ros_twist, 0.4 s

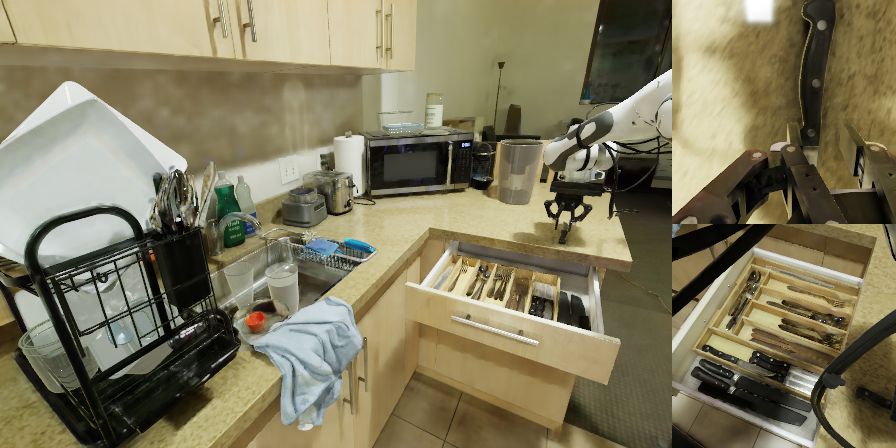R 443 -624 27, 0 0 -100, 99 13 0, 33. Camera 324 675 498, 63 -69 -37, -75 -66 -6

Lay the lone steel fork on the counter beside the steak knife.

twist: {linear: {x: 0.012, y: 0.039, z: 0.105}, angular: {x: -0.01, y: 0.00, z: -0.01}}
gripper: {position: 0.033}
